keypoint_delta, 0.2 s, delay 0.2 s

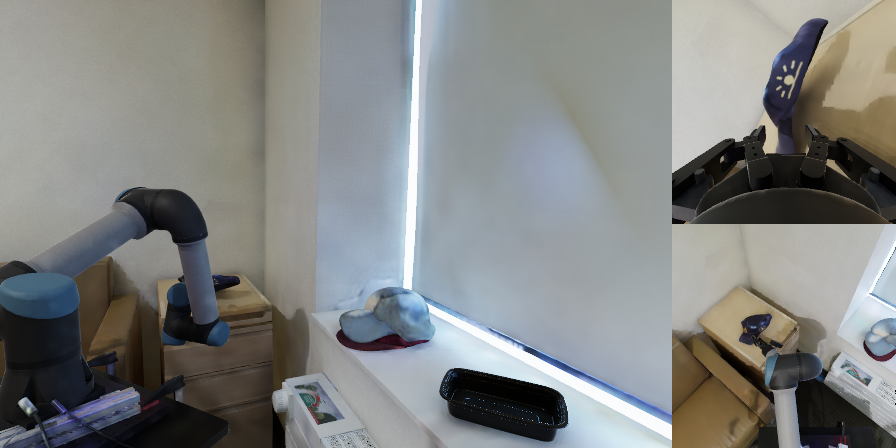R -532 464 1471, -18 26 95, 56 82 -12, 53. Camera 506, 0 13 99, 100 -2 0

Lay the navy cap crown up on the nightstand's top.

R514463429501499500501499500
